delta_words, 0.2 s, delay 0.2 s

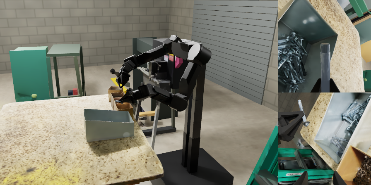R -120 567 1696, -5 40 -92, -59 73 34, 29. L -114 594 1471, -91 40 6, -30 -77 56, 9. Camera 817, 0 34 94, 100 0 0

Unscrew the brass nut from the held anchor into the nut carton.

R right 31 down 8 near 110 tipnear 17 cw 7 tipright 5 open 1 L right 8 up 17 away 7 tipaway 28 ccw 13 tipleft 10 close 9
